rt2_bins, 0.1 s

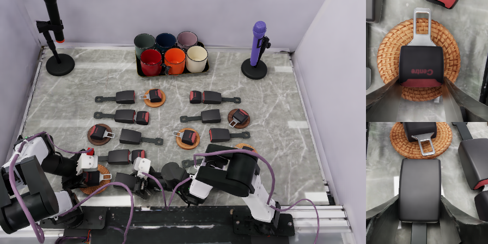R 121 138 22, 11 96 -24, 99 -12 0, 49. L 129 285 31, 5 -67 -74, -99 -15 7, 51. Camera -165 12 963, 49 -4 -87, 2 -100 6

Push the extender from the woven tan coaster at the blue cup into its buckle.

0 128 128 133 128 128 128 241 128 128 132 128 128 128 229
